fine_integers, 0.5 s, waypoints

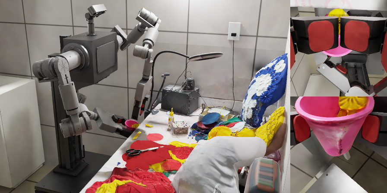R 196 120 -54, 52 68 -51, 67 -70 -25, 56. L 239 114 29, -20 3 -98, -2 -100 -2, 0. Camera 939 -1679 890, -32 88 -34, 94 34 0
19609,12047,-5353,-22178,-7129,-10829,5590,23859,11407,2929,-31016,213,3171,0

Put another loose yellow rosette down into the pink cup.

19604,12051,-5350,-22176,-7130,-10828,4514,23406,11509,2861,-30980,258,3136,0
